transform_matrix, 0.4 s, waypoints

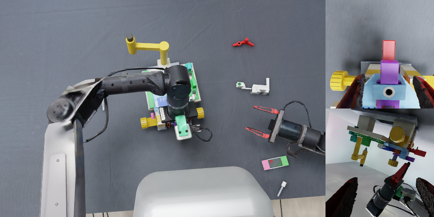R 345 -266 145, 47 86 -20, -87 40 -30, 63. L 358 -22 145, -25 -3 -97, -8 100 -1, 55. Camera 169 47 1035, 26 -3 -97, -10 -99 0
right matrix: 0.172 -0.866 0.470 0.345 -0.313 0.405 0.859 -0.266 -0.934 -0.295 -0.201 0.145; gripper: 0.063
left matrix: -0.966 -0.082 -0.246 0.358 -0.077 0.997 -0.029 -0.022 0.248 -0.009 -0.969 0.145; gripper: 0.055

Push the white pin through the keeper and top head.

right matrix: 0.171 -0.865 0.473 0.345 -0.312 0.407 0.858 -0.266 -0.935 -0.294 -0.200 0.146
left matrix: -0.966 -0.086 -0.245 0.364 -0.081 0.996 -0.031 -0.020 0.247 -0.011 -0.969 0.167
